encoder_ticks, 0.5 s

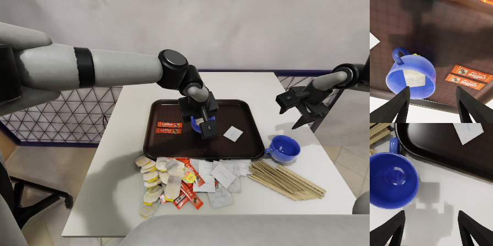R joints 29 120 43 -122 31 -1 -62, 479 -272 121, 7 21 -97, 94 31 14, 61. L joints -72 37 -77 -104 -34 -9 -66, 485 20 110, 24 -1 -97, -27 96 -8, 54. Torso joints 530. Base. Camera 65 60 526, 70 0 -72, 0 -100 0
2377,3417,2537,655,2401,2034,1338,61,1233,2465,1168,865,1666,1948,1294,54,530,0,0,2048

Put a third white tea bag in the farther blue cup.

2377,3417,2537,655,2401,2034,1338,61,1204,2557,1127,739,1679,1892,1262,55,530,0,0,2048
